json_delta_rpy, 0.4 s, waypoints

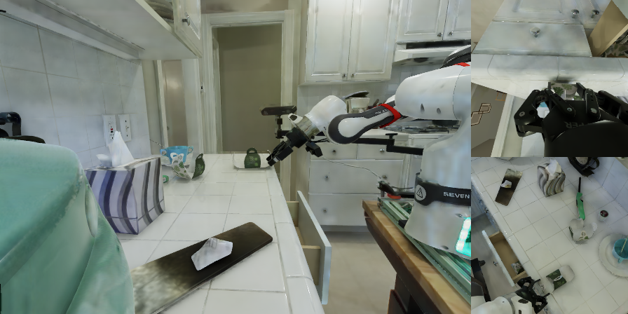R 393 -349 234, 74 5 -67, -6 100 0, 65. Camera 428 550 450, 11 -97 -21, -99 -11 -2

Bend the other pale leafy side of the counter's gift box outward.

{"arm": {"position": {"x": -7.1, "y": 0.5, "z": 34.7}, "rotation": {"roll": -0.4, "pitch": 7.6, "yaw": 0.0}, "grip": 0.87}}
